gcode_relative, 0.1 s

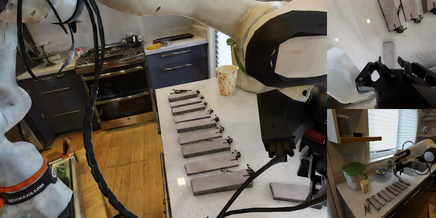R 539 -429 29, -2 2 -100, 76 64 0, 64. Camera 241 -516 369, 33 80 -49, 87 -46 -17

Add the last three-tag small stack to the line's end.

G91 G1 X0.1 Y-0.3 Z-2.1 A-0.1 B0.0 C-0.1 S63.4
